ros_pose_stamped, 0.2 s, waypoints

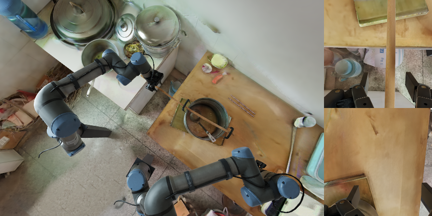R 390 -825 335, 0 -3 -100, -100 4 0, 88. L 590 -116 202, -3 -42 -91, -100 7 1, 55. Camera 312 -311 1295, 15 9 -99, 51 -86 0
right_pose: {position: {x: 0.3901, y: -0.8252, z: 0.3355}, orientation: {x: 0.694, y: -0.720, z: 0.008, w: 0.010}}
right_gripper: {position: 0.0876}
left_pose: {position: {x: 0.5903, y: -0.1159, z: 0.2020}, orientation: {x: 0.667, y: -0.713, z: 0.146, w: 0.160}}
left_gripper: {position: 0.0548}

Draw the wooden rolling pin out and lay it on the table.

right_pose: {position: {x: 0.3900, y: -0.8249, z: 0.3358}, orientation: {x: 0.694, y: -0.720, z: 0.008, w: 0.010}}
left_pose: {position: {x: 0.5844, y: -0.1841, z: 0.2019}, orientation: {x: 0.669, y: -0.711, z: 0.147, w: 0.159}}
left_gripper: {position: 0.0547}
